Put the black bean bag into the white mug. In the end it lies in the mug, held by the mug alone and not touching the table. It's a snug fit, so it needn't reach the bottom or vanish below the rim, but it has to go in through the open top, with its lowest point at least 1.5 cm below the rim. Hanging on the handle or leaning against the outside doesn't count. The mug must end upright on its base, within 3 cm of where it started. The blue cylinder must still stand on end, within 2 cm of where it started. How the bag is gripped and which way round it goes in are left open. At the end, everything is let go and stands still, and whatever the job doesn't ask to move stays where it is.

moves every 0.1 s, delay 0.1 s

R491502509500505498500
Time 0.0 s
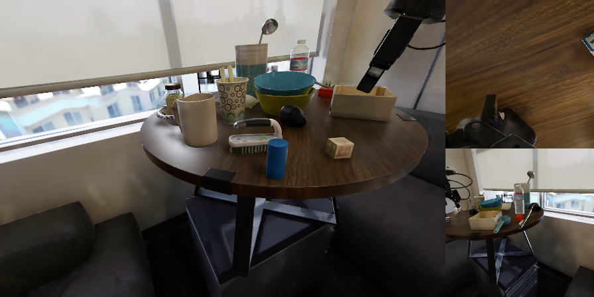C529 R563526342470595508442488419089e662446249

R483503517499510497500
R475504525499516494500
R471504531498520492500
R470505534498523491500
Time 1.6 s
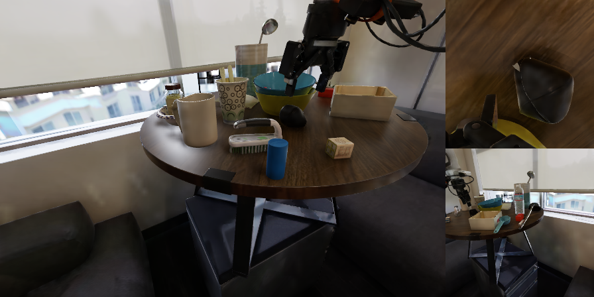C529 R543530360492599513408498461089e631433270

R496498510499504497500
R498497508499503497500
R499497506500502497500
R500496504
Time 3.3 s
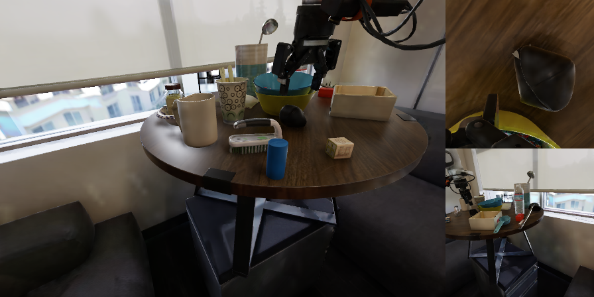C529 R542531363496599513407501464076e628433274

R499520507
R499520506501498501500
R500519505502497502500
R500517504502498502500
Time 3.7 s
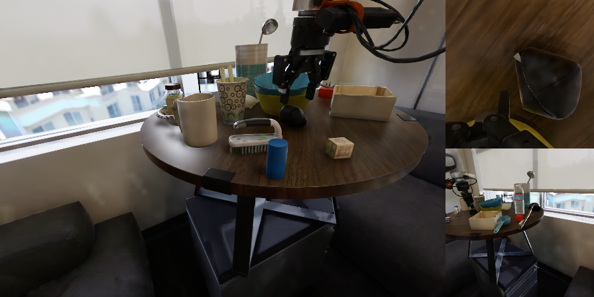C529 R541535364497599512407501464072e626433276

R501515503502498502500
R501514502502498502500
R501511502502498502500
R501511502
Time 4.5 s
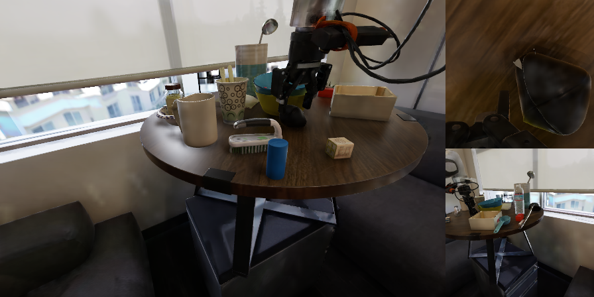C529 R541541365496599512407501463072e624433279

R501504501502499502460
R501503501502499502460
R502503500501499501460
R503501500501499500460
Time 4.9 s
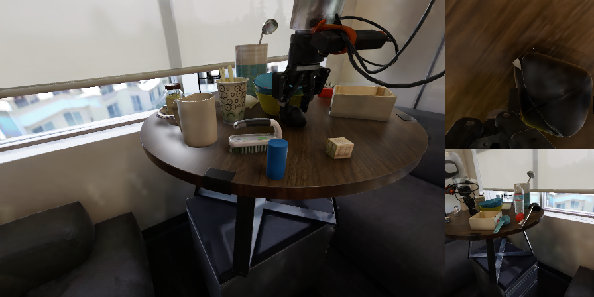C529 R541542365495599513407500463054e624433279

R503500500500499500460
R503500499500499500460
R503500499500499500460
R503500499500500500460
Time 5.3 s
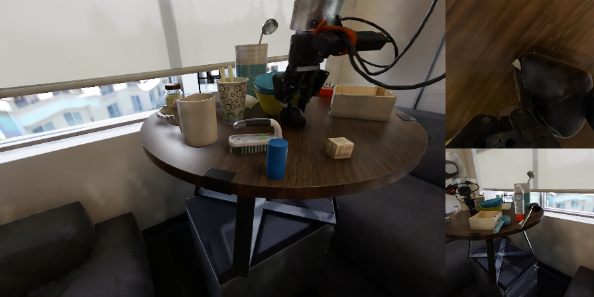C529 R541542366495599514407500462043e624433279

R502500499
hold
hold
hold
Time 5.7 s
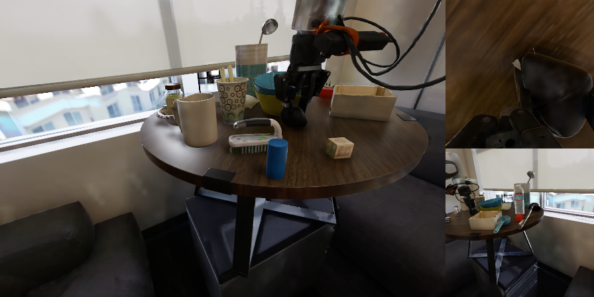C529 R541542365495599514407500462043e625433278

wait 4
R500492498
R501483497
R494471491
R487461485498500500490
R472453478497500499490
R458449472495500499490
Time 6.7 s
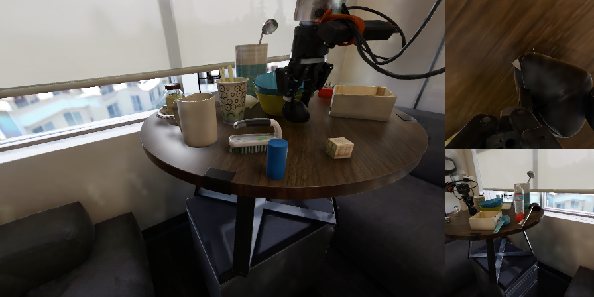C529 R541535363496599513408501461043e626433276

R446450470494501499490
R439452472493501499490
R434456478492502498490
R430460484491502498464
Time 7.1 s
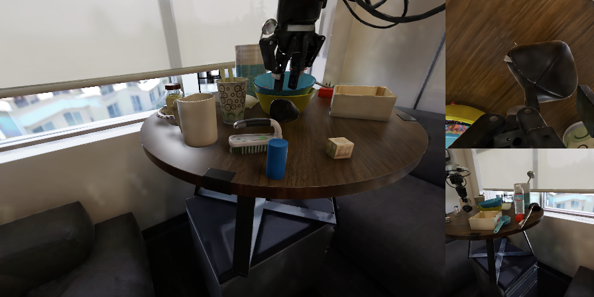C529 R528520354497599511408502460025e624433276

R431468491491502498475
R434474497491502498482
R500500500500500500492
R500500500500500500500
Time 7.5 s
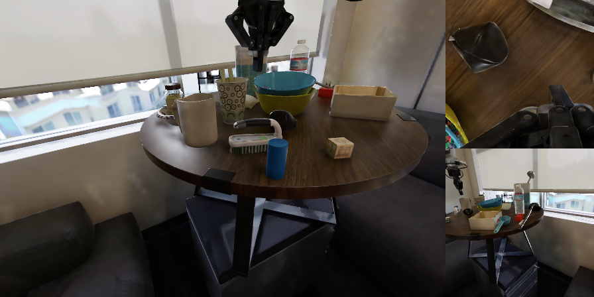C529 R513512351497600505408499460000e618434282

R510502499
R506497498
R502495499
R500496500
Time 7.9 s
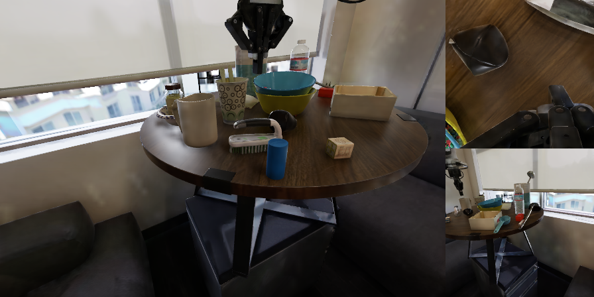C529 R516514351499600505408501460000e618434283

R499497501
R498498501
R498498501
R499498500
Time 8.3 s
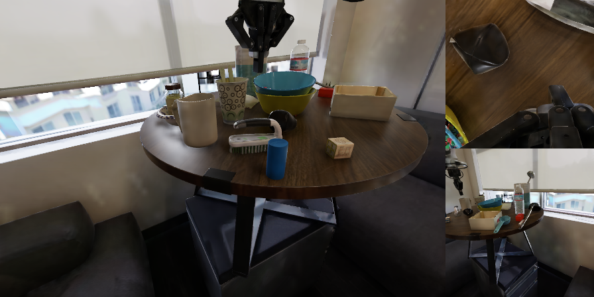C529 R516513351498600506408500460000e619434282

hold
hold
hold
hold
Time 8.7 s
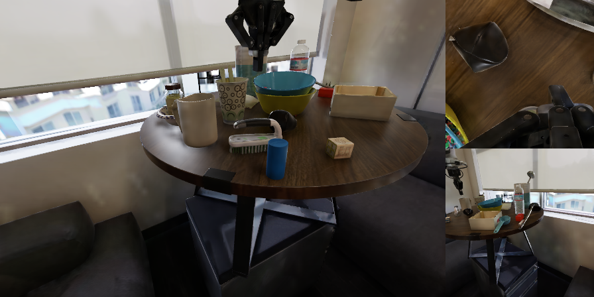C529 R516513351497600506408500460000e619434282

hold
R508504502500507500540
R515508503499514500540
R520510504499521500540
R522510504499525500540
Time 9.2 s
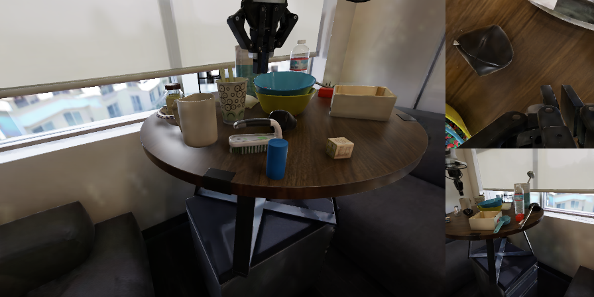C529 R518515352499600506405501468022e620433281

R520509503499526501540
R518508501499527501540
R516508501498528501540
R514508500498528501538
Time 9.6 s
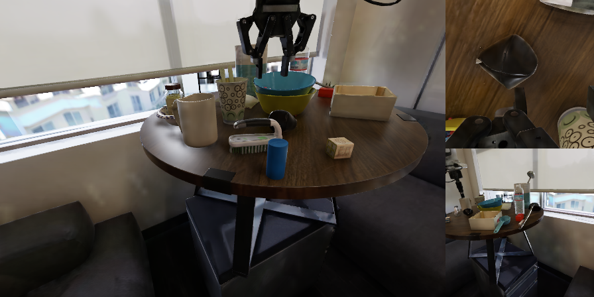C529 R524517353500600506400501492060e621433280

R513510501498528502528
R511511500498528502519
R510512500498528502509
R510513500497528502500
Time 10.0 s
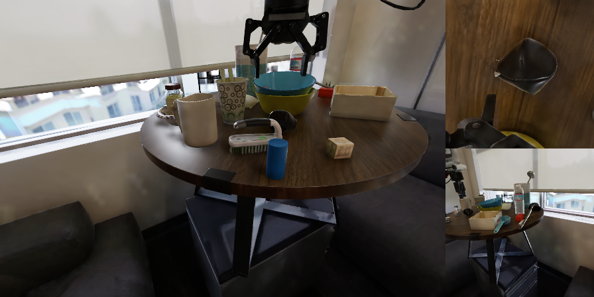C529 R529521354501600505402501517089e622433279

R508514501497528502500
R507514501497526502500
R504511501498521501500
R502510500498517501500
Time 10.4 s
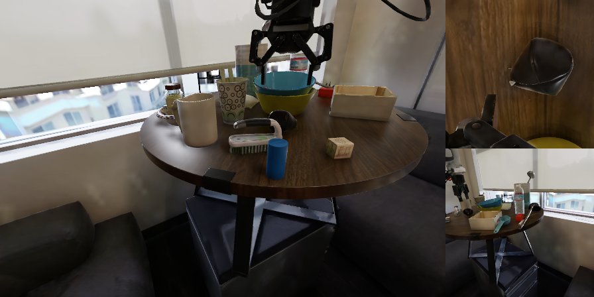C529 R532525355502600504408500540089e622433278

R500509499498514501500
R499509499498512501500
R498510500498512501500
R497510500498512502500
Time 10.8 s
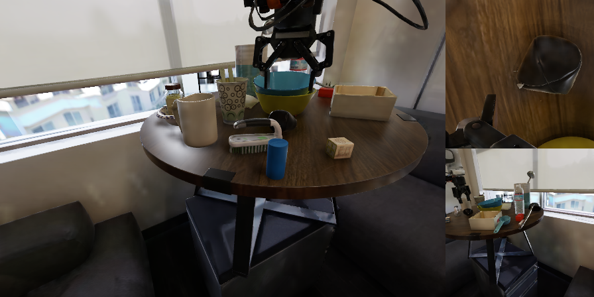C529 R533527356502600503413500549089e622433278

R497510500498511502500
R496508499498509501500
R495505499498506501500
R494503498498505501500
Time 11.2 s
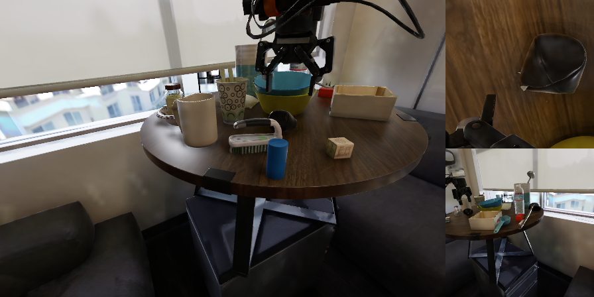C529 R534529356502600503416500554089e622433279

R494502499498504501500
R494502498498504501500
R494502498498503501500
R494502499498503501500
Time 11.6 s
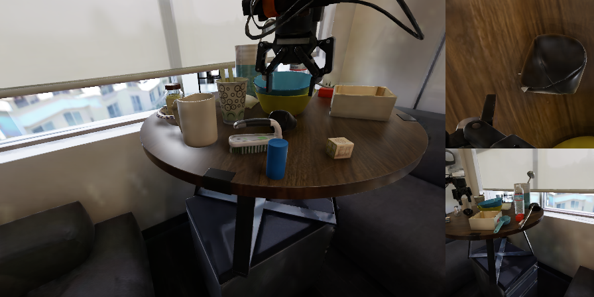C529 R534529356501600503417500556089e622433279

R495502500
R496501501
R497499501
R497498501
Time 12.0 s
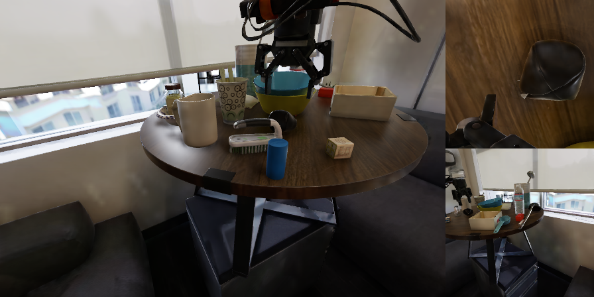C529 R533530356501600502418500558089e622433279

R498497501
R499498501
hold
hold
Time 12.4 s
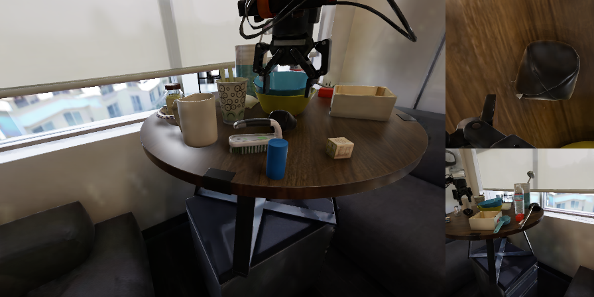C529 R532530356500600502418499558089e621433280

hold
R502500499
R502500499
R502500499
R502500499
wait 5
R501507500506502495500
R501514500511504491500
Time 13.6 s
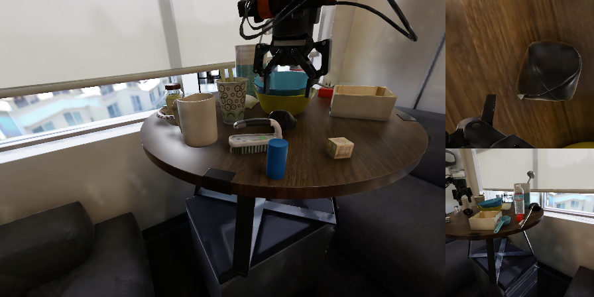C529 R532530356501600502419500558088e621433280

R500515500511504491500
R500518499512504490500
R501519502513504490500
R502518503512504490500
